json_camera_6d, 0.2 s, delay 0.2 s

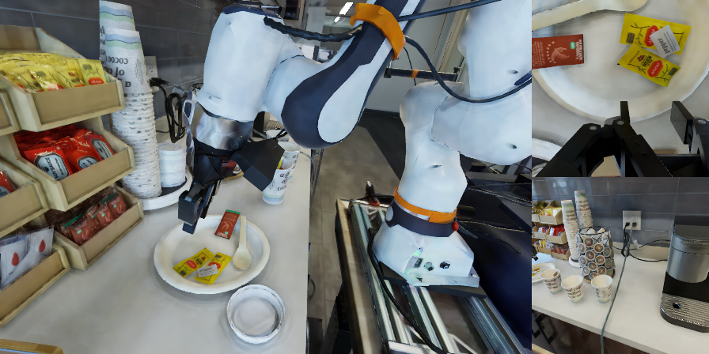R -129 78 470, -34 82 46, -20 42 -89, 44. Camera 393, 9 -88 -46
{"arm": {"position": [-0.129, 0.078, 0.470], "rotation": [0.919, 0.393, -0.027, -0.204, 0.415, -0.887], "gripper": 0.044}}

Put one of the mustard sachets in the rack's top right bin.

{"arm": {"position": [-0.135, 0.102, 0.469], "rotation": [0.944, 0.194, 0.269, 0.159, 0.447, -0.880], "gripper": 0.044}}
